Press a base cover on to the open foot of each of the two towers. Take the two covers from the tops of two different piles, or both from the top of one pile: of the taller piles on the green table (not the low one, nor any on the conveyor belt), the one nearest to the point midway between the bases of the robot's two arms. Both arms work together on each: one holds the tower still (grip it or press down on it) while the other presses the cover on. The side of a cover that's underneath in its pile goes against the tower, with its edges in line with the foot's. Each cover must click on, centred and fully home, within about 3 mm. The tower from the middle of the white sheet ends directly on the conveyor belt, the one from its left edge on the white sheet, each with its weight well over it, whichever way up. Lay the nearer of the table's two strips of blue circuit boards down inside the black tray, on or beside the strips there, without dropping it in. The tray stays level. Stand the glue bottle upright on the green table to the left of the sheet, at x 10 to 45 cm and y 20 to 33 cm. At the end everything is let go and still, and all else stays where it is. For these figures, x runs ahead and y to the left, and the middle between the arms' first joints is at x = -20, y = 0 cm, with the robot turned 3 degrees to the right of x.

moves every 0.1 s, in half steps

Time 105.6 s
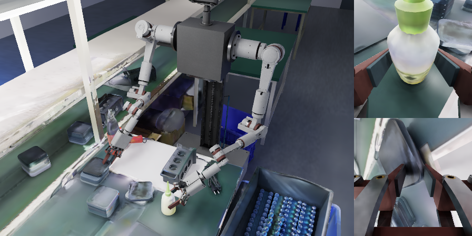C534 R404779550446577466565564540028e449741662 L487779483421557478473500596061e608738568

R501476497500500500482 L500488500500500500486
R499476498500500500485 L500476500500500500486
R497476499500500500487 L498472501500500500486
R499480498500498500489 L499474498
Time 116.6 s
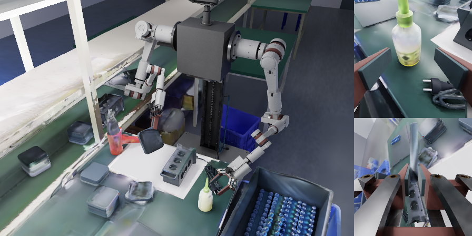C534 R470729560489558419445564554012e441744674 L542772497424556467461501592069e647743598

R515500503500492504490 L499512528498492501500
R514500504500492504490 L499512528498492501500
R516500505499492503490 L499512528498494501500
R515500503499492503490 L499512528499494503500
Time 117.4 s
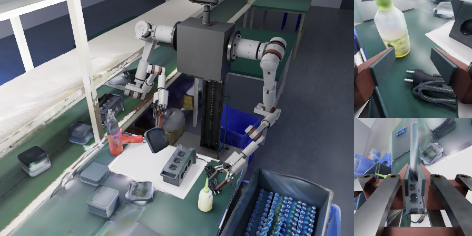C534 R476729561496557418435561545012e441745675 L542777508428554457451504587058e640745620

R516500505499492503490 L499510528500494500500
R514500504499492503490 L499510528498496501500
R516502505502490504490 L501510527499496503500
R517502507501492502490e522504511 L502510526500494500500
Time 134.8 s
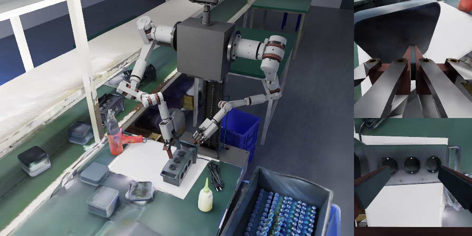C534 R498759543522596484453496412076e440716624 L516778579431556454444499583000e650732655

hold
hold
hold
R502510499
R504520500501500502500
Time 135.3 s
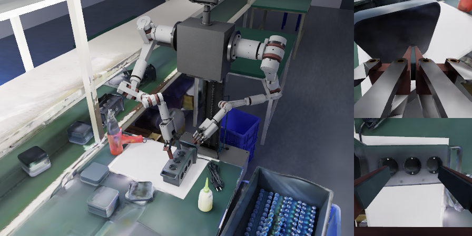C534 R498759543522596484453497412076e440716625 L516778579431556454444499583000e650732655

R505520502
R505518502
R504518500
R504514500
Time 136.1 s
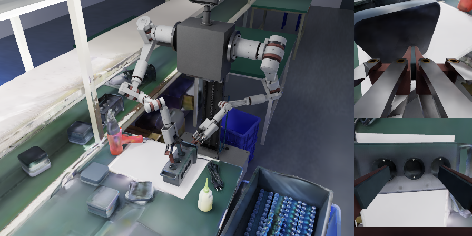C534 R500766542522596485453497412076e442718626 L516778579431556454444499583000e650732655

R502510499
R502508499
R503508501
R503506501
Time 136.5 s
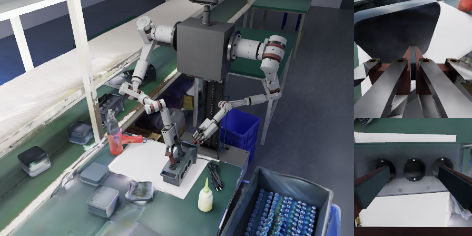C534 R500768542522596485453497412076e442719626 L516778579431556454444499583000e650732655

R502508499
R502508499
R503508501
R502508499
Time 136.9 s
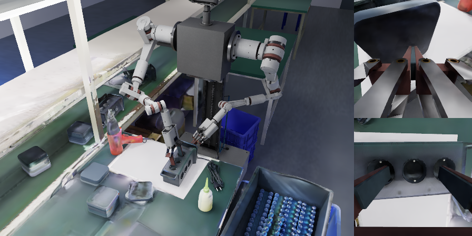C534 R501770542522596485453497412076e443719627 L516778579431556454444499583000e650732655

R502508499
R502508499
R502508499
R500504500501498502492
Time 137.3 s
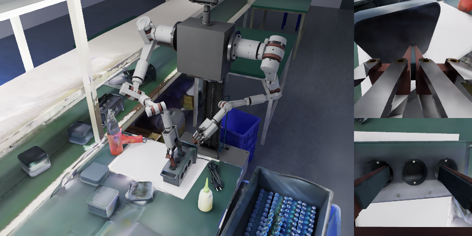C534 R501771542522596485453497412076e443719627 L516778579431556454444499583000e650732655

R500500500501498502492
R503500501500500500494
hold
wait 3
R500500500500500500490
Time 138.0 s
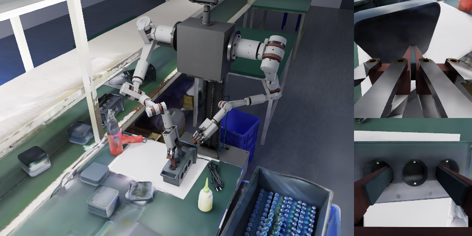C534 R501772542521597485454497411068e443719627 L516778579431556454444499583000e650732655

R500500500500500500490
R500500500500500500493
R500500500500500500494
R500500500500500500494
R500500500500500500494
R498502501500500500484
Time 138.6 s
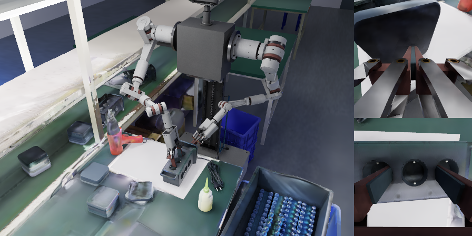C534 R501772542521597485454497411066e443719627 L516778579431556454444499583000e650732655

hold
hold
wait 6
R498498501 L497502495
R496500502 L495504491
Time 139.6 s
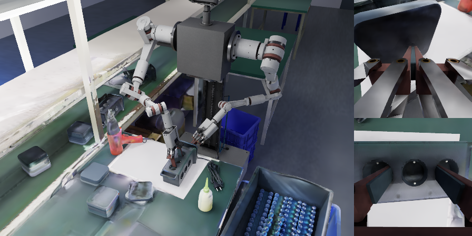C534 R501772542521597485454497411066e443719627 L516778578431556454444499583000e650732655

R495500503 L494502489
R496500502 L496502493
L498500492
L498502492
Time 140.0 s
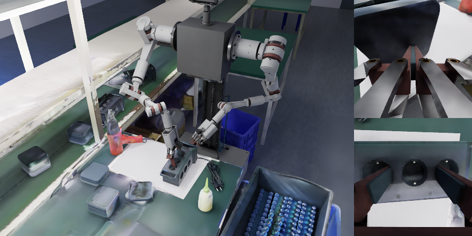C534 R501772542521597485454497411066e443719627 L514778576431556454444499583000e649733653

L496502493
L496502493
L499502494e500508482
L499500494e501508481
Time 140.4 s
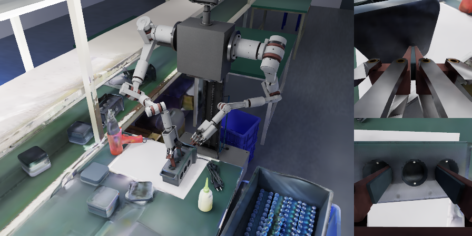C534 R501772542521597485454496412066e443719627 L514779576431556455444499583000e649734651

L497500495
L497500495
L499502494
L500502496
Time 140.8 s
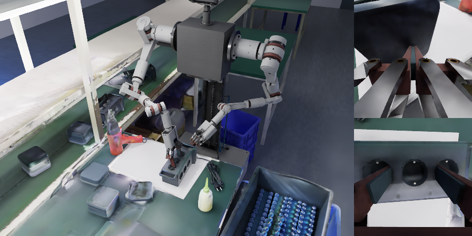C534 R500772542521597485453496412066e443719627 L513779576431556455445499584000e649735649

L500500496
L499500494
L498500492
L498500492
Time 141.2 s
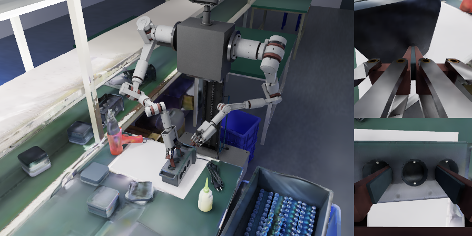C534 R500772542521597485453496412065e443719627 L513779574431556455445499583000e649736648

L500500496
L500500496e501506486
L499500494e500508482
L498500492
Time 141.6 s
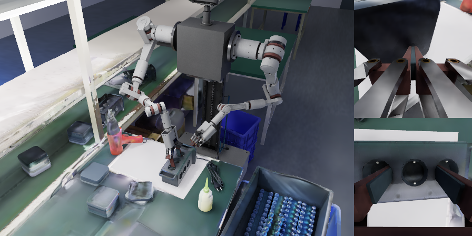C534 R500772541521597484453496412065e443719627 L513779574431556455445499584000e649737646

L499500494
L499500494
L500500496
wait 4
L500500496
L499500494
L499500494
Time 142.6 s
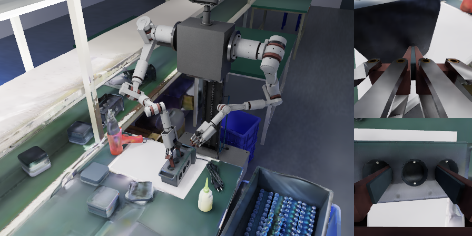C534 R499772541521597484453496412065e442719627 L512779574431557455445499584000e649737645

L500500496
L500500496
L500500500500500500500
L500500500500500500500
L508502498
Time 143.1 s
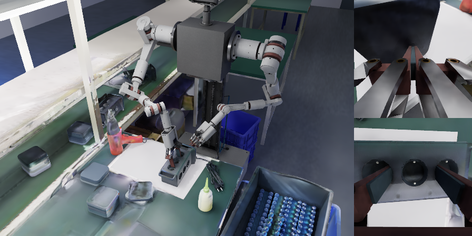C534 R499772541521597484454496412066e442719627 L512779574431556455445499584000e649737645

L506502506
Le502498504
hold
hold
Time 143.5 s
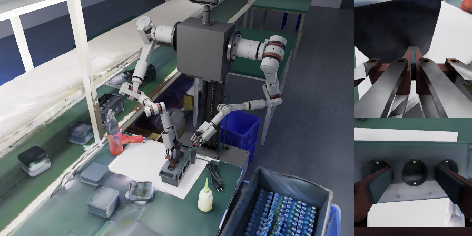C534 R499772541521597484454496412066e443719627 L513779574431556455445500584000e649736646

R500500500500500500514 L506500511
R500500500500500500513 L513500520
R503500501500500500511 L515502524
L513502525
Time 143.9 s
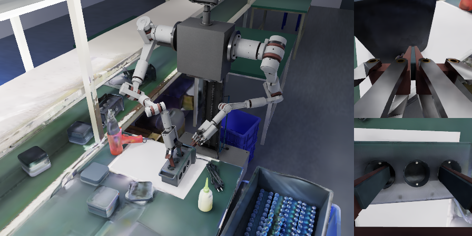C534 R500772542521597485454496411077e443719627 L515779577431556454445500583000e651734650

L513500525502498499500
R498490501 L510490519
R495482503 L507480512
R494480501 L506474511
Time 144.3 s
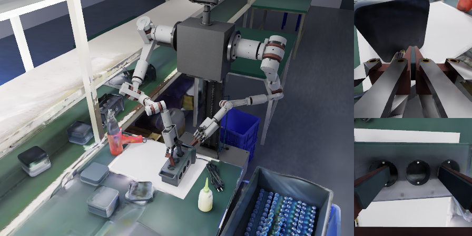C534 R500770543521597486454497411077e442719627 L517776580432557454444499583000e652732654

R496478502 L504474512
R496482502 L503480510
R494482501 L502490504
R492480502 L501498502
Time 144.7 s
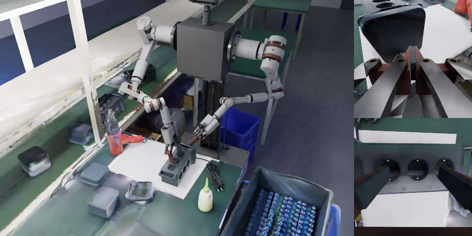C534 R499766544521597486454497411077e442718626 L518773582432557454444499583000e653731655

R492478502
R493482504
R495484503
R496486500
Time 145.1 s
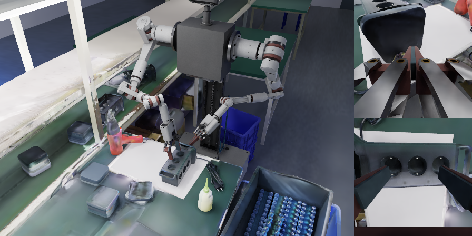C534 R498762544521597486454497411077e440717626 L518773582432557454444499583000e653730655

R494488501
R494490501
R494490501
R496490502
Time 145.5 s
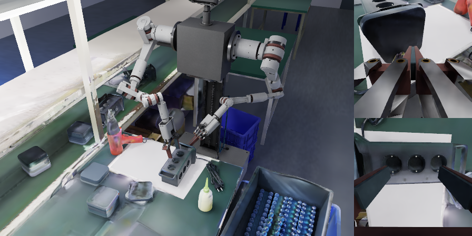C534 R497760545521597485454497411077e439717625 L518773582432557454444499583000e653730655

R496492502e506504503
R496492500e506506503
R498492501
R499494503 Le494498510
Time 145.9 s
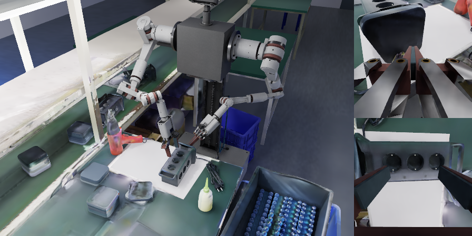C534 R496758545521597485454497412077e440717625 L518773582432557454444499583000e653730655

R496494502 Le494496510
R496496500
R497496499
R498496501
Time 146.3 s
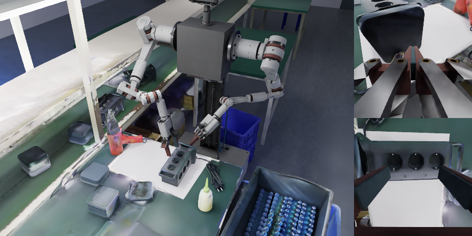C534 R495757545521597485454497411077e440717625 L518773582432557454444500583000e653730656

R498496501
R497496499
R498496501
R498494501
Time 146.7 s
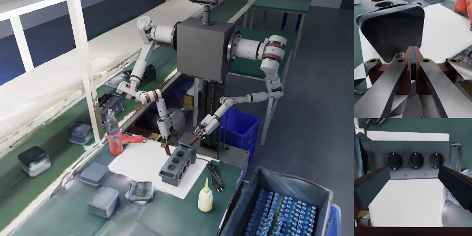C534 R495756546521597485454497411077e439717625 L518773582432557454444500583000e653730656

R498496501
R497496499e508504502
R497496499e508504502
R498494501
